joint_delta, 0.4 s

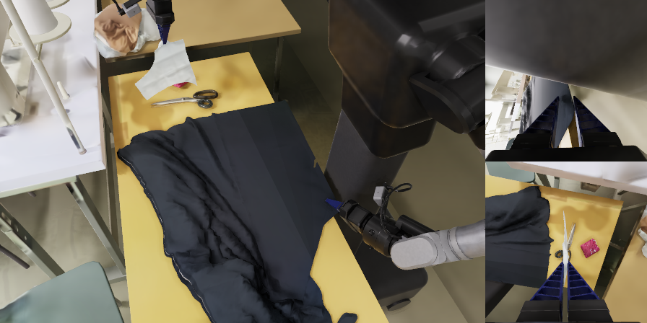R joints 73 -139 -57 -62 -129 65 -111, 429 -488 271, 14 3 -99, 21 -98 0, 9. L joints 25 35 -36 -84 -48 -43 121, 56 53 0, 25 -89 -39, -55 20 -81, 31. Camera 463 556 904, -17 -62 -77, -96 27 0

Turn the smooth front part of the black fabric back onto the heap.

R500500500500500500500491 L507539489415494526454471
